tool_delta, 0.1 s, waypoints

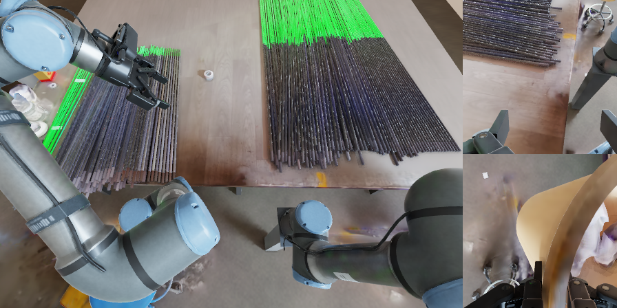R 842 764 38, 6 93 37, 16 -37 91, 19. L -185 447 421, 63 77 11, 17 0 -99, 87. Camera 1789, -2 89 46, 100 2 0

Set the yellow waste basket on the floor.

R386417637500496510481 L500500500500499500501
